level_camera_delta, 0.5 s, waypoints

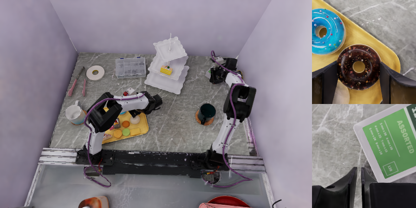R 376 938 669, -25 74 63, 94 2 35, 10. L -124 945 465, -58 65 50, 65 -1 76, 60. Camera 972, 1 89 46, 100 -1 0

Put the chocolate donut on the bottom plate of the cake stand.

R495431448496515499499 L496489496500500500496
